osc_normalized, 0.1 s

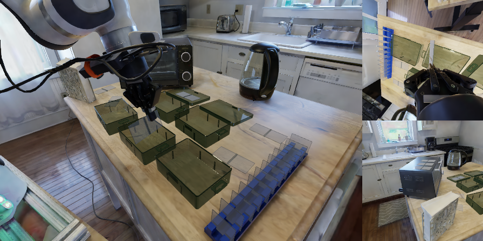R 339 -254 117, -1 -31 -95, 2 95 -31, 2. Camera 9 -560 384, 71 45 -54, 52 -85 -4

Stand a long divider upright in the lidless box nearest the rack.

[-0.012, -0.079, 0.003, 0.041, -0.004, -0.039, 1.00]
